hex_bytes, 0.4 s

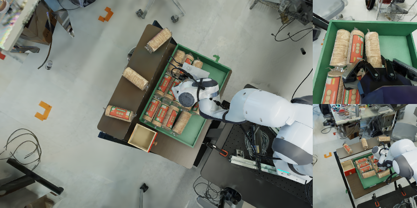R 206 1180 302, 23 83 51, 92 -1 -40, 53. Camera 1225, 0 99 12, 100 0 0

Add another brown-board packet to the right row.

803807803800800800D8E
